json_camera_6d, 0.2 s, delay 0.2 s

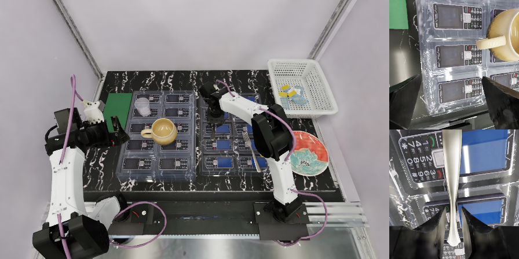R 96 -26 970, 7 19 98, 99 12 -10, 18. L -293 32 772, 28 -20 94, 94 -13 -31, 84. Camera 856, -2 -51 -86
{"right": {"position": [0.096, -0.026, 0.970], "rotation": [0.133, -0.975, 0.179, 0.988, 0.117, -0.097], "gripper": 0.018}, "left": {"position": [-0.293, 0.032, 0.772], "rotation": [-0.186, -0.971, -0.152, 0.942, -0.131, -0.310], "gripper": 0.084}}

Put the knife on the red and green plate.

{"right": {"position": [0.096, -0.027, 0.970], "rotation": [0.134, -0.975, 0.177, 0.988, 0.118, -0.098], "gripper": 0.001}, "left": {"position": [-0.293, 0.032, 0.772], "rotation": [-0.185, -0.971, -0.153, 0.942, -0.131, -0.311], "gripper": 0.084}}
